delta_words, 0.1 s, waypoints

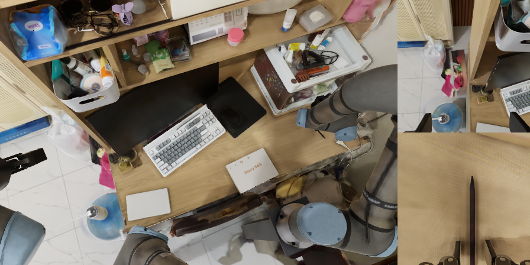R 581 1189 491, 0 100 0, 82 0 57, 31. L -406 582 160, -16 88 46, 94 -1 35, 87. Camera 1202, 0 93 37, 100 0 0

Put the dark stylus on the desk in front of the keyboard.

R away 1 tipaway 0 close 31
